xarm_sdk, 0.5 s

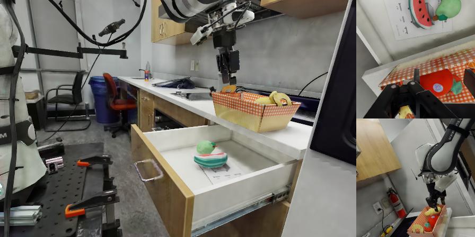R 612 31 353, 22 -9 -97, 29 96 -2, 64. Camera 220 -471 388, 37 89 -27, 93 -37 5
arm.set_servo_cartesian([612.2, 30.8, 353.2, -178.6, 13.5, 163.7])
arm.set_gripper_position(608)

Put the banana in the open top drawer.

arm.set_servo_cartesian([679.6, -37.3, 343.3, -176.1, 11.0, 171.8])
arm.set_gripper_position(606)
